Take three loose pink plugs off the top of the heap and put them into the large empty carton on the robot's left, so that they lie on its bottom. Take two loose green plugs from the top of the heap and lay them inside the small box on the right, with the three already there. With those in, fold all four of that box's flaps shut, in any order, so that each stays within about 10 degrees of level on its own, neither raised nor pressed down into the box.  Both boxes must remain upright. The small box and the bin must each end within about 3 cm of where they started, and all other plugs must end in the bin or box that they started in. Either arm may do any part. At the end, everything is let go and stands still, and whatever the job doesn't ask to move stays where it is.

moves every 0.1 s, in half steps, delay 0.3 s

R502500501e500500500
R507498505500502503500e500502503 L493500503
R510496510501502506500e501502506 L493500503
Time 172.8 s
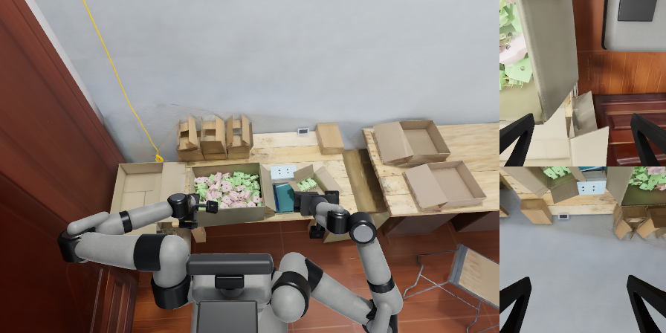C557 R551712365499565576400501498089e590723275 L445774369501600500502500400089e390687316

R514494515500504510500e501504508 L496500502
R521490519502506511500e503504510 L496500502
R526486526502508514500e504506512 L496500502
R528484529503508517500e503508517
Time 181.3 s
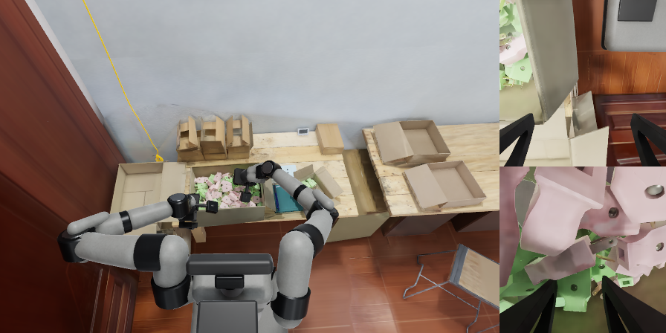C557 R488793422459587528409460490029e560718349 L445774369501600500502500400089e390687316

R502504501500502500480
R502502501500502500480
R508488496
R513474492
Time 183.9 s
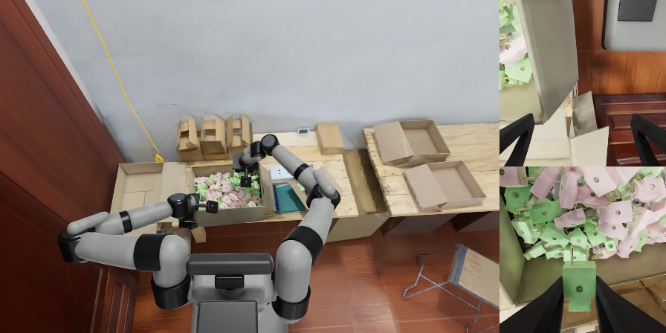C557 R492768418482598511402482502028e560698351 L445774369501600500502500400089e390687316

R635498482484604491490 L525500517496512502463e522490535
R629498480483604493490 L548498536493524507463e539496564
R624496480486604495490 L591488569490544510477
R623496478486604495490 L618484590489558512500
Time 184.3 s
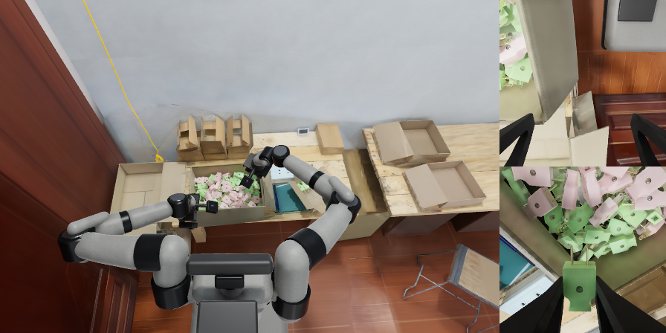C557 R513768415493599509423489563028e571693343 L445774369499600499501499400076e393687320

R622498476490604498490 L633488593484564513500
R621498477491604499490 L632490587482562515500
R621498480494604501490 L630490586485560514500
R620498482496606502490 L627486587486560512500
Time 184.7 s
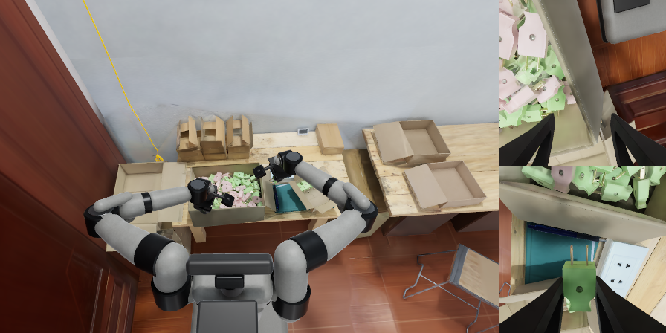C557 R537768410499600499486500599028e579689336 L463774384488599490468487406052e407689337

R622506476494606501490 L598490562488546511500e623492552
R626510473494606501490 L575494540493532507500e602482532
R604510477494586501490 L541494519498518503500
R584512478493566500490 L515494510
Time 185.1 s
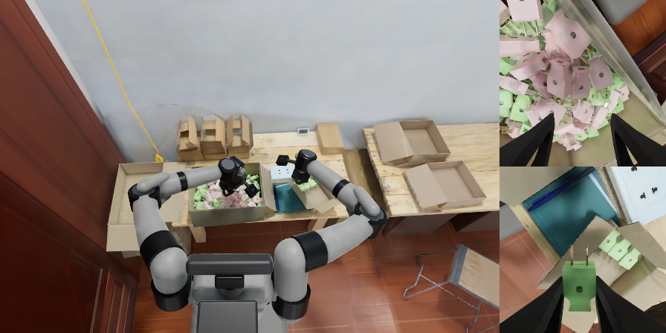C557 R559766407496600498556504583028e583689332 L485772401475596486438473427052e428693352

R544514482496534499490 L500498503
R519510491498512499490 L499498504e510484500
R505508493 L499498502e510484500
R504502498 L498496503
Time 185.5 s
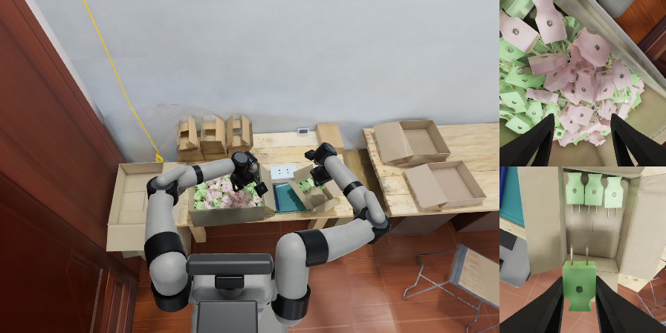C557 R574766404494600498586506550028e585693330 L490772402472595487432471432052e437691355

R504502498 L504498501
R506502499
R504502498
R504502498
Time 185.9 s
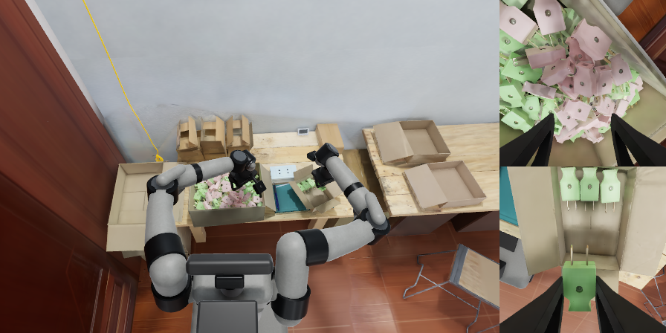C557 R575767404493600498587507548028e586695330 L489771404472595487434471431052e438689355

hold
hold
hold
hold
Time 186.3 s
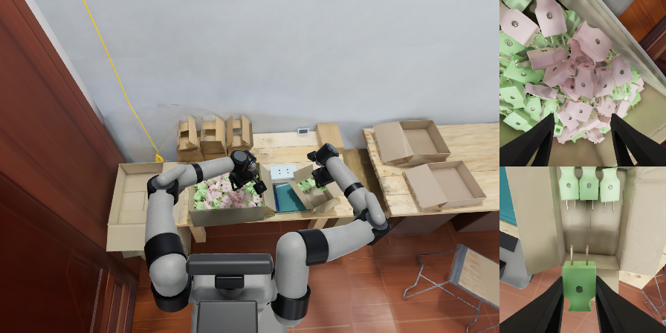C557 R575768403494600497588507548028e586695330 L489771403472595487433471431052e438689355

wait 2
R497522500 L494516498497498508492
R496546499 L488530496494498513492
R489582492 L483542493490498518495
R482604490496498502490 L478548490489500519500e545508505
R481606492e486548512 L482546487494500513500e538500502
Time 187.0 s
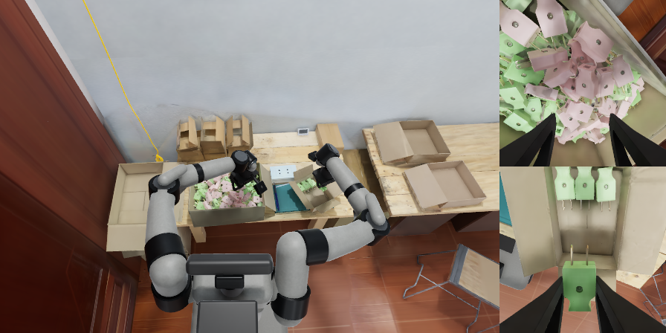C557 R577770404495600499588505547028e586698330 L489773404469594486434468431043e441690355

R486596495e484540513 L490532493
R490570498 L498514503
R490552503 L494514498
R496540502 L494512498e511492498
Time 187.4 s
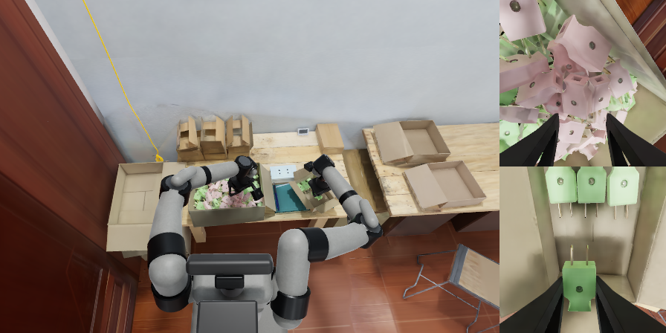C557 R574790402494600496588507547028e585707331 L484782402460590482438459433043e446692356

R498532503 L495510497e516488499
R498518503
R497508505 L505492506
R498502506 L500498503
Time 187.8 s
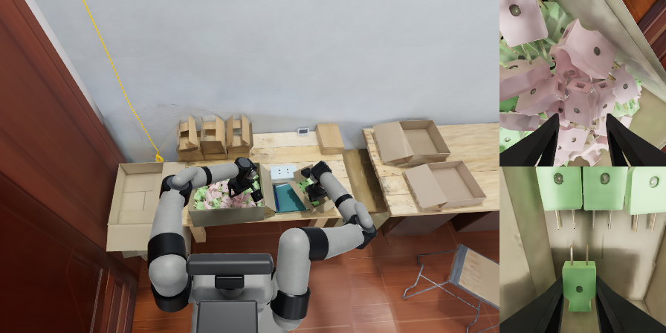C557 R573798401494600496588507547028e583711332 L483785400460590481438458433043e447691356

R498500506
R499500504
R499500504
R499500504
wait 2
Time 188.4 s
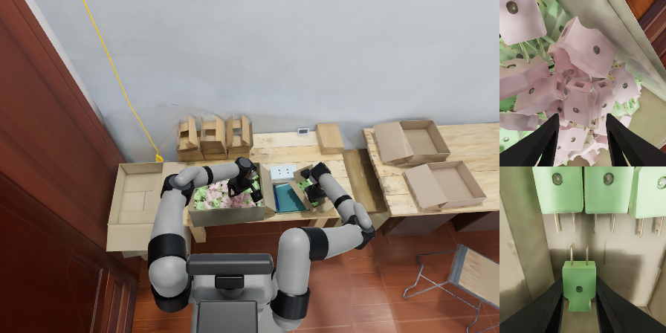C557 R573799401494600496588507547028e583712333 L484784401460590482438459433043e448690355

hold
hold
R500500500499498502514 L500504500
R500500500500500500510 L497508500
R500500497500500500509 L494516498
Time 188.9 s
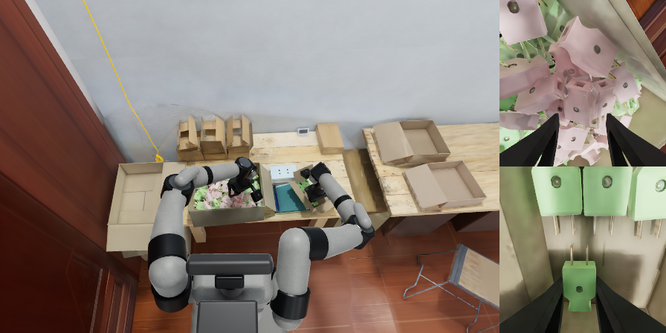C557 R573799402494600497588507547028e582712333 L484784401460590482438459433043e448690355

L492524494
R500482500 L490526493
R502464501 L490524493e508500499
R505432503 L492516494e511494498
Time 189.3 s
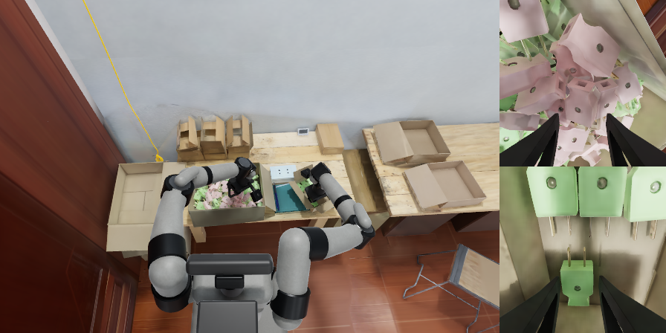C557 R573799402494600497587506548036e583712333 L484786401461590482438460433043e448691355

R508410503e510432497 L497504498
R511388505e508414496 L500500500500502500464
R516372509 L498500499500502500464
R515388510 L498502499500500500478
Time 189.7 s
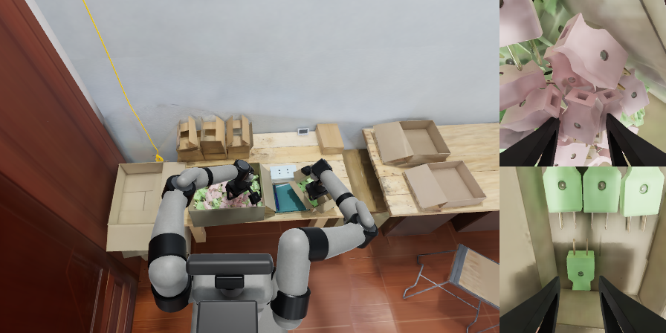C557 R573791402493600497587508548036e584707332 L482789401461590481438459433043e449692355

R510420507 L498502496500500500481
R505468496 L503492500498500499481e514486498
R503494492 L508480503500500500481e517480497
R503502495e494484501 L511472508
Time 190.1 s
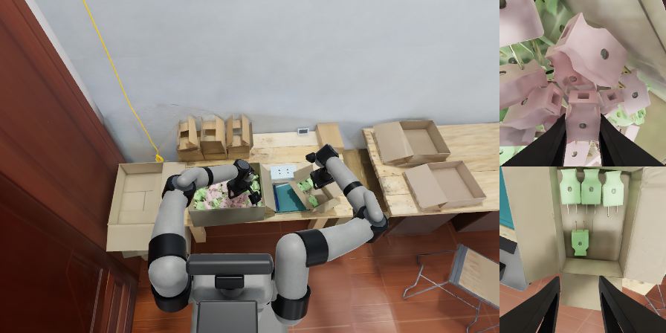C557 R574768404493600498587507548036e584693331 L482789401461590482438460433027e449691355

R503502495e493482503 L513470509
R506496502 L511478505
R499492509 L506488502
L504496498
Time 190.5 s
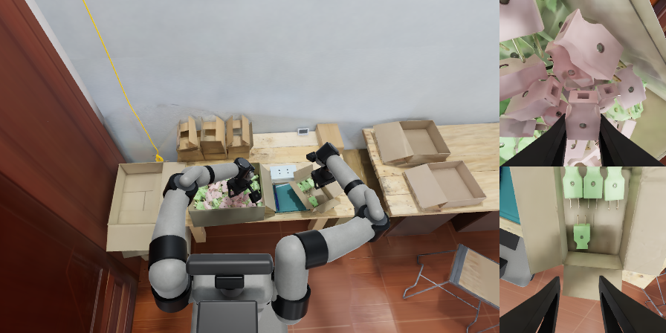C557 R575768402494600496587508548036e584690331 L482786402461590482438460433027e451688355

L504496498
L504496498
L503496500
L503496500
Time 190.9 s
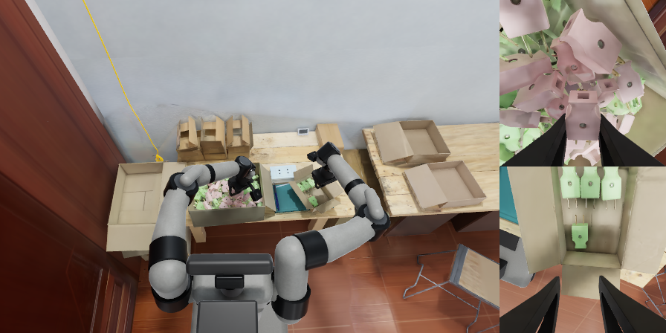C557 R575767403494600497588507548036e584689331 L483785402461590482438460433027e451688355

hold
hold
hold
hold
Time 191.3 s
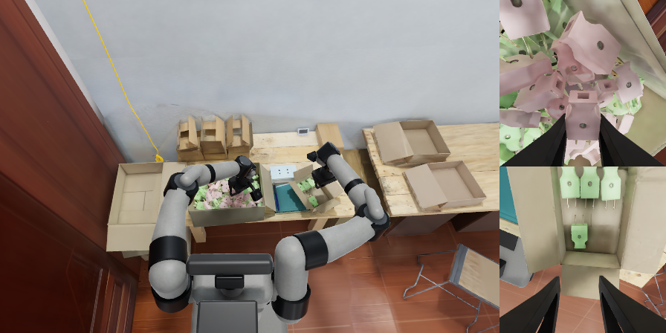C557 R575768403494600497587507548036e584689331 L484784402461590482438460433027e451687355

R471502504499486502515 L508472503506500487490
R440502509497472500515 L516442509511500474490
R391504519496452502510 L501422516519490469490
R358500528498436503500 L475422519522478472490
R342500531498430503500 L418450509520452482490
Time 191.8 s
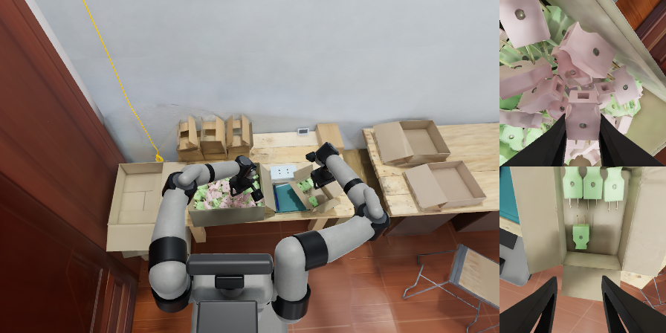C557 R571769403495600495584507554048e581688333 L488779400469594484433467434027e447683353

R342498531498430503500 L380478497513434492490
R343500529498430503500 L349494492510420500490
R347502527496430502500 L338502487510416502490
R352504523496432502500 L342500485512414501490
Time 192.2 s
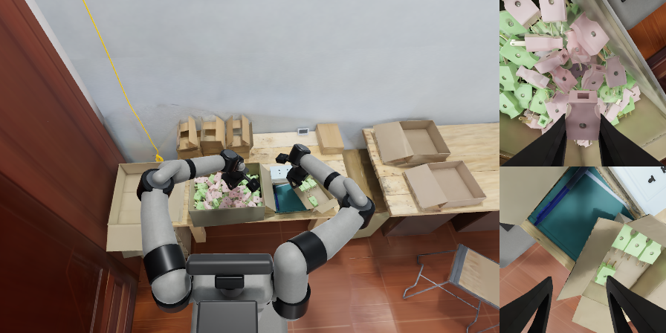C557 R543770408496599490551510586049e572687341 L477768402487599490452485414027e433673347

R355502523496436502500 L342500485510414500490e417506451
R390502518497452500500 L341506484509414501490e418516453
R420502510497464500500 L341514479507414500490
R466502503497482500500 L344532471506414499490
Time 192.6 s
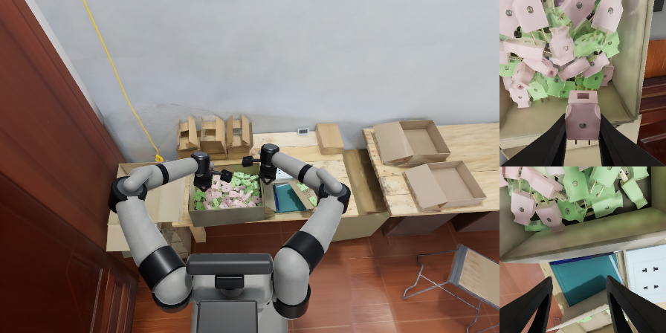C557 R514771413500599487506513599049e558688350 L447767399492599491510492401027e418671339

R494502501 L345540474507416500490
R504502501 L346562475505418503490
R504502501 L350576473503420502490
R506502499 L361586469502426501490
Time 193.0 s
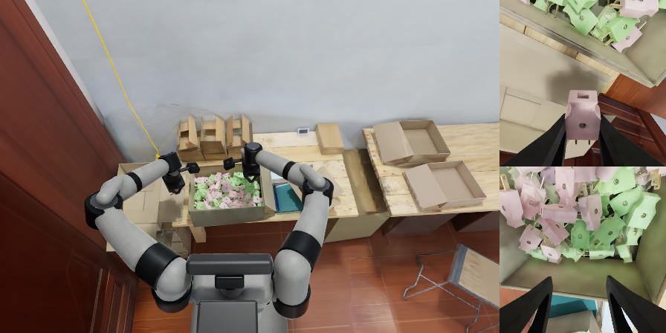C557 R503771415501599486490514599049e550689354 L419770397499600495563497422027e405676332

L368586466502430501490
L397570472500446503490
L427552478500462503490
L466528489502482501490e491526496
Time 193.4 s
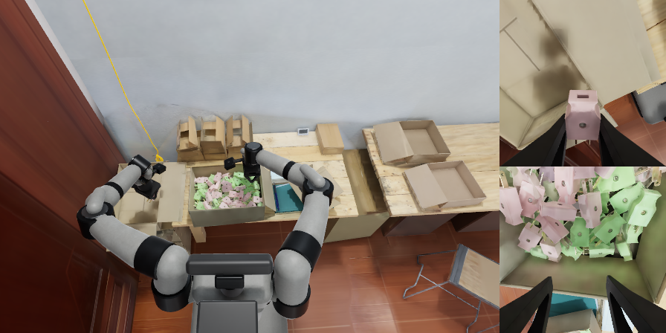C557 R503771415501599486490514598049e550689354 L392783394501600499594499465027e399685329

L487512494e492514494
L496508492
L490508490
L490508490
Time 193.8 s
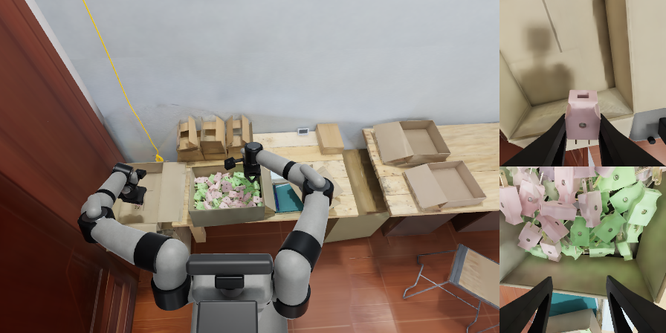C557 R504771415502599486490514599049e550689354 L384789393502600501598499481027e397690329

L492508490
L493506493
L495502497
hold
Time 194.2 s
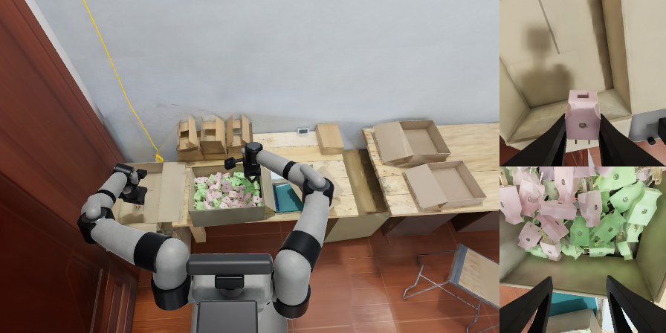C557 R504771415502599486490514599049e550689354 L383790392501600501598499481027e397691329

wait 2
R500518497501502498492 L496524499
R499538494501502498492 L494548498
R499556492501500498494 L492588497
R498564489 L498614499
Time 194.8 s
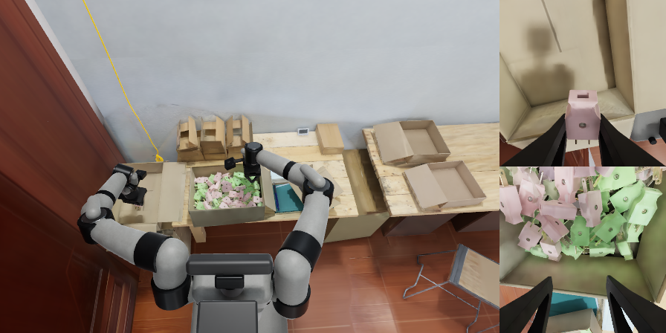C557 R504772415502599486490514598048e550691354 L382791392500600500598500481027e397693330

R499554492 L506622499
R497542493 L513618495
R498528499 L516586501
R497522498 L518560503
